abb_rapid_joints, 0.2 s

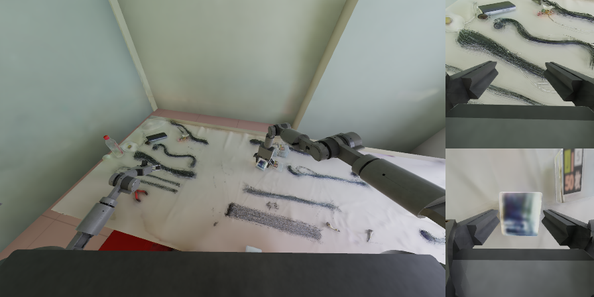R joints 165 -84 -93 7 8 61 45, 749 -285 33, 12 -7 -99, -57 -82 -1, 72. L joints 78 96 -98 -84 12 48 -18, 687 481 82, 73 1 -68, 2 -100 0, 74. Torso joints 11. Base. Camera 108 -2 863, 69 1 -72, 1 -100 0
T_ROB_R: MoveAbsJ [165.3,-84.3,-92.8,7.5,7.7,60.5,45.2], vmax, fine, tool0;
T_ROB_R: g_MoveTo 71.8;
T_ROB_L: MoveAbsJ [78.4,96.3,-97.6,-84.3,11.9,47.8,-17.6], vmax, fine, tool0;
T_ROB_L: g_MoveTo 74.2;
Set_torso [10.9];
Set_base [0.0,0.0,0.0];

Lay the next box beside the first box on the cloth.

T_ROB_R: MoveAbsJ [165.3,-84.9,-98.9,7.5,13.7,60.2,45.1], vmax, fine, tool0;
T_ROB_R: g_MoveTo 57.7;
T_ROB_L: MoveAbsJ [78.4,96.3,-97.6,-84.5,11.9,47.9,-17.6], vmax, fine, tool0;
Set_base [-0.1,-0.1,0.0];
